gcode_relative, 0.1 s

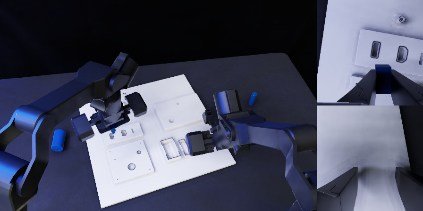R 335 -230 21, 47 3 -88, 6 -100 0, 32. L 382 57 88, 25 7 -97, 36 -93 2, 9. Camera -109 -10 734, 65 -8 -76, -14 -99 -1

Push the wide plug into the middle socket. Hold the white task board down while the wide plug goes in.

T1 G91 G1 X0.3 Y0.0 Z-0.5 A0.0 B0.3 C0.0 S32.6
T2 G91 G1 X1.4 Y-2.9 Z-11.1 A0.3 B0.0 C-1.6 S0.0
